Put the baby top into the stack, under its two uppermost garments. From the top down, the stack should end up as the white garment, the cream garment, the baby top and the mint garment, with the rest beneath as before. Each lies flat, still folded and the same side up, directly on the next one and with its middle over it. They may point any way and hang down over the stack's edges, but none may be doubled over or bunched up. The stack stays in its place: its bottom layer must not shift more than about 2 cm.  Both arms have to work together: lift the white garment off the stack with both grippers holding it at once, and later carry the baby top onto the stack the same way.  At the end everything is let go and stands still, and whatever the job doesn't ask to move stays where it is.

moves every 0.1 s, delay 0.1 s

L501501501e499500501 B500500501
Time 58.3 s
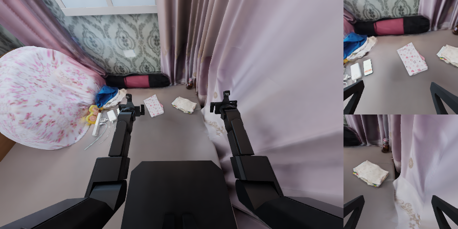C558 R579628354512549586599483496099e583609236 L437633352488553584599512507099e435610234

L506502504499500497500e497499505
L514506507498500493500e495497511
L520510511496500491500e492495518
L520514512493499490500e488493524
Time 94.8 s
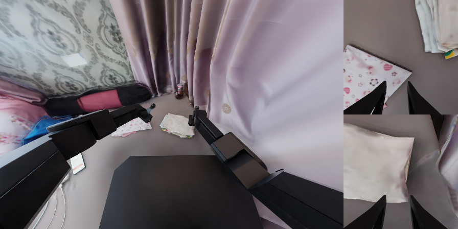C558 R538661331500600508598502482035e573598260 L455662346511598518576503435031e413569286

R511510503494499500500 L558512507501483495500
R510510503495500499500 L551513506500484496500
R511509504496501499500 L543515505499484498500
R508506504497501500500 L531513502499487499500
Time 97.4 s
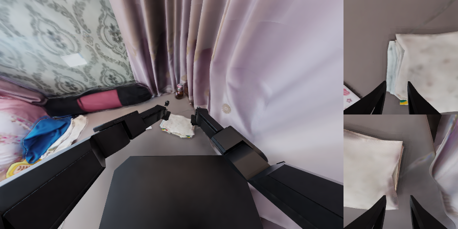C558 R543666332500600498599500483035e574594266 L483666352509596526593501464031e437578290

R497507499 L499508500
R494506499 L498509500
R494506500500501501500 L498509500500501500500
R492506500 L499508500
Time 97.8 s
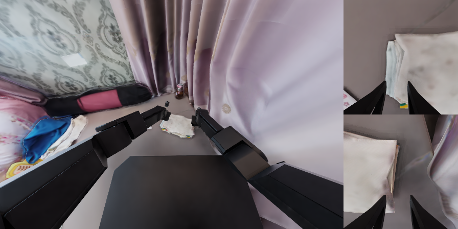C558 R545669331501600498598498482035e573594267 L484669352510596526593501463031e439578290

R489506500500501501500 L498508501500501501500
R487505500 L499508501
R487505500501501502500 L498508501
R489506500 L498508501
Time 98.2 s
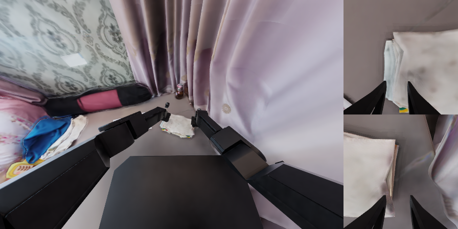C558 R545671331502600498598498481035e572595267 L484672352510596526593500462031e442578290

R490507499 L498508501500501501500
R489507498 L498508501
R489504500 L498504502
R490503501 L497501503
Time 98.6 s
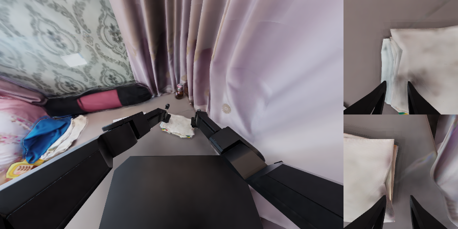C558 R545673331502600498598498480035e571595267 L484675351511596525592500462031e444579290

R490502502 L498499503
R490502501 L498499504
R489502501 L498499503
R489502501 L498499503
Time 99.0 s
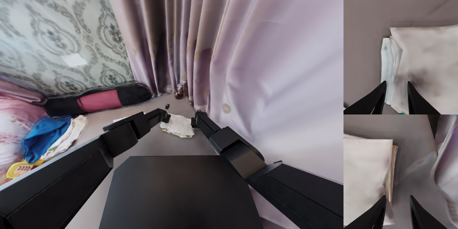C558 R545674331502600498598498480035e571595267 L484675351510596525592500462031e445579290

R489502501 L498499503
R489503501 L498499503
R489503501 L498499502
R489502501 L498500501
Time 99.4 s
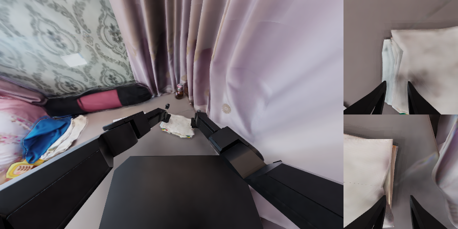C558 R545675331502600498598498480035e571595267 L484675352510596525592501461031e445578291

R489502501
R489502501
R489503501
R489503501
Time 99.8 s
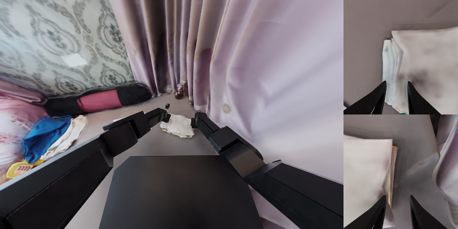C558 R545676331502600499598498480035e570594268 L484675352510596525592501461031e445578291

R489503500
R489503500
R500500500500500500500 L500500500
R500500500
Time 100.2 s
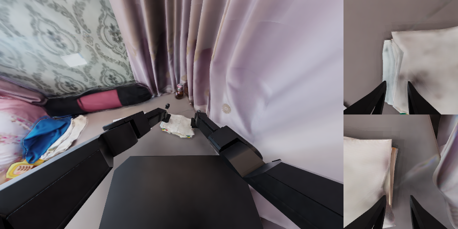C558 R545677331501600499598498480035e570594268 L484675352510596525592501461031e445578291

hold
R496500501
R496499501
R496497501
R496497501501500501491 L499501500500500500494
